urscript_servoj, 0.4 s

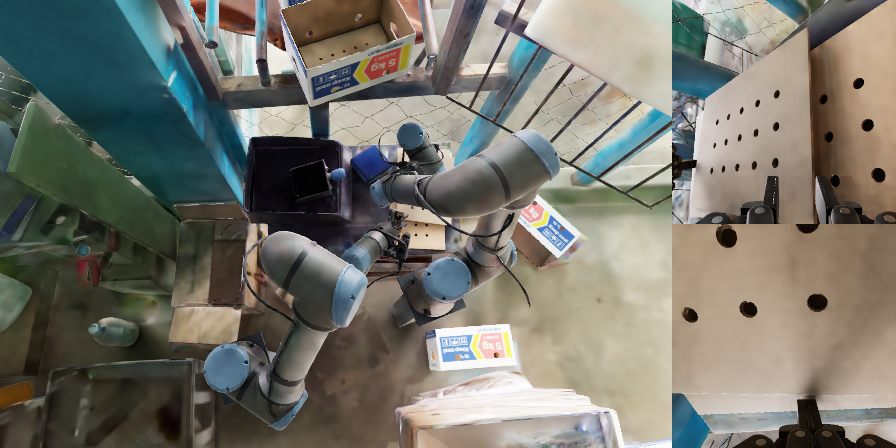R joints -81 -105 -138 -18 66 -138, 457 -480 622, 20 -36 -91, 60 78 -18, 0. L joints -144 -130 -126 39 82 72, 239 -311 647, 33 -73 -60, -61 32 -72, 27. Camera -101 50 2031, 28 -11 -95, -36 -93 0
servoj([-1.4214, -1.8280, -2.4052, -0.3208, 1.1456, -2.4008]) # right
rq_move(255) # right
servoj([-2.5073, -2.2718, -2.1978, 0.6772, 1.4366, 1.2541]) # left
rq_move(175) # left

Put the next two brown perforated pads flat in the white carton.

servoj([-1.4243, -1.8346, -2.4013, -0.3153, 1.1457, -2.4040]) # right
servoj([-2.5056, -2.2861, -2.1957, 0.6897, 1.4352, 1.2567]) # left
rq_move(174) # left
